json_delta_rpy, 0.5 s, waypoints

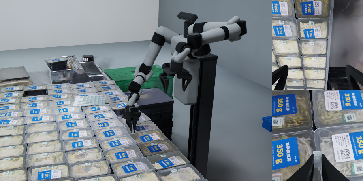R 419 223 101, 10 65 -76, 99 -12 2, 12. L 297 450 397, 3 0 -100, -100 1 -3, 89. Camera 920 1635 878, -32 -88 -34, -94 34 0

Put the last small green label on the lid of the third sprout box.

{"right": {"position": {"x": -38.4, "y": 21.8, "z": -5.5}, "rotation": {"roll": -0.6, "pitch": 0.5, "yaw": 6.7}, "grip": 0.11}, "left": {"position": {"x": 0.1, "y": 0.1, "z": 0.1}}}
